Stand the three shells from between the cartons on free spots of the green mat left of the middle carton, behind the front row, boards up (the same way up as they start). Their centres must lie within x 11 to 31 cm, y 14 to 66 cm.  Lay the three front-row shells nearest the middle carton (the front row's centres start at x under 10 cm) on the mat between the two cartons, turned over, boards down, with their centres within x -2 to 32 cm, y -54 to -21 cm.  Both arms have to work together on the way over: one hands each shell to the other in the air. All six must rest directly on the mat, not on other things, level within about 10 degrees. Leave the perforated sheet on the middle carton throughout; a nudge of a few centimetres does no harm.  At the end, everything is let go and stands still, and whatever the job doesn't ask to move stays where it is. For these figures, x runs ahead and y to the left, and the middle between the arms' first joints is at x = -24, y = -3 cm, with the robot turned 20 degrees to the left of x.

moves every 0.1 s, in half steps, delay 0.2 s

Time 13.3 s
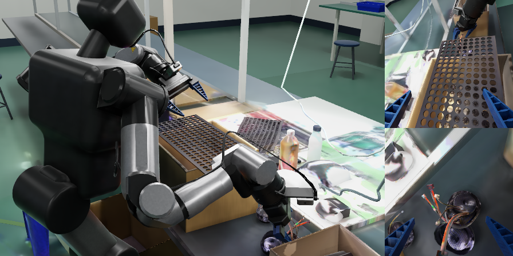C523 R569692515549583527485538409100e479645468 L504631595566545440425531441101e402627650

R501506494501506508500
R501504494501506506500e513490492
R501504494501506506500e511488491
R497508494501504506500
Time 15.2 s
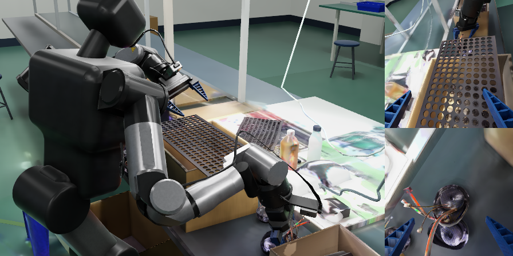C523 R568696512538589523468536413100e485643468 L504631595566545440425531441101e402627650

R501524512488504497491
R503524512492502499500
R507526511e502524530
R507530509496502500500e498528534
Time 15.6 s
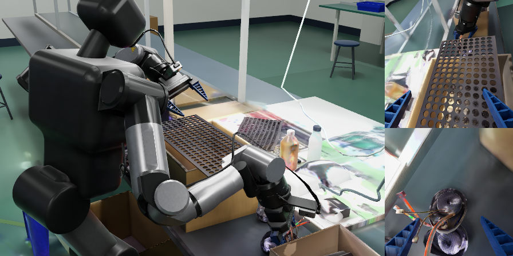C523 R569699512541590515464531412086e486645470 L504631595566545440425531441101e402627650

R507530509
R505518507
R504518504
R509524505e495520529
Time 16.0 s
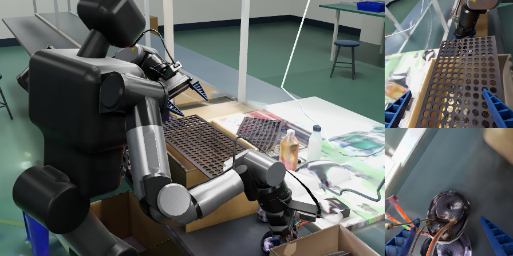C523 R571705513541590512463529412086e486649476 L504631595566545440425531441101e402627650

R509526505e496524533
R505512505500502500460
R502502502500500498460
R500502502500500500460
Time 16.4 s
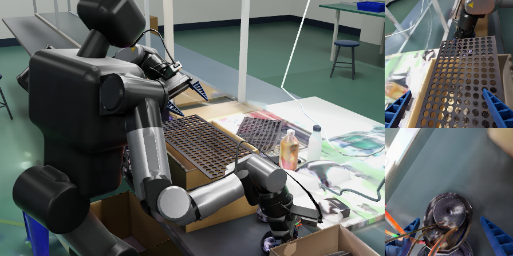C523 R572709514541591511463528411072e486651479 L504631595566545440425531441101e402627650

R498502502500500500460
R498502500500500500460
R498500500500500500460
R498488500
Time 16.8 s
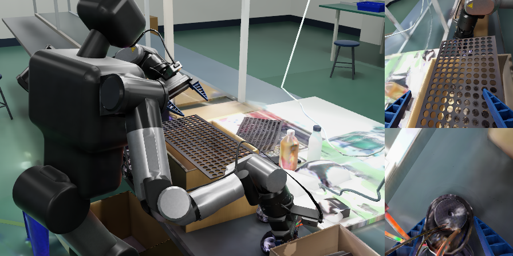C523 R573709514541590512463528412066e486651479 L504631595566545440425531441101e402627650

R496476498
R498470498
R500470498
R500480498
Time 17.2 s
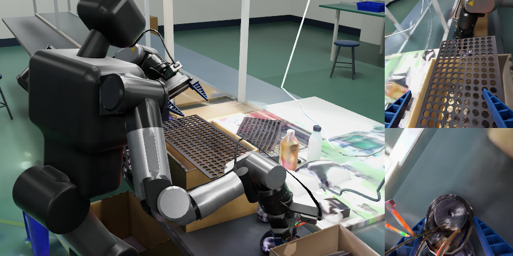C523 R572705514541591512463528411066e487651479 L504631595566545440425531441101e402627650

R500478498
R498474498
R500468498
R498468498
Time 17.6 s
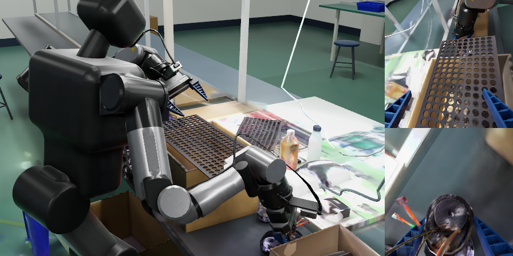C523 R571702514541591512463528412066e487650478 L504631595566545440425531441101e402627650

R500478498
R502490498
hold
hold
